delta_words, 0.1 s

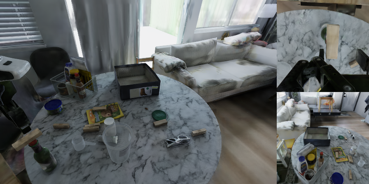R -354 330 278, 0 100 0, -84 0 53, 60. Camera 567, 1 58 82, 100 -2 0

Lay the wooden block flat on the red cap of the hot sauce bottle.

R right 1 up 2 near 11 tipaway 0
